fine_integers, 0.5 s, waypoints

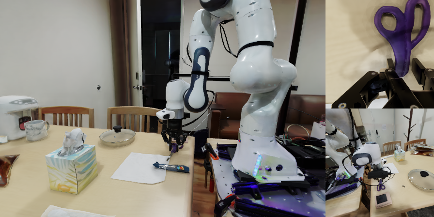R 307 -171 17, 0 0 -100, -98 18 0, 33. Camera 233 599 408, 17 -96 -23, -99 -17 1
30667,-17117,1713,-20057,24163,29,3292

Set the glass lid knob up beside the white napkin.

31980,-17388,5701,-19884,24275,98,8023
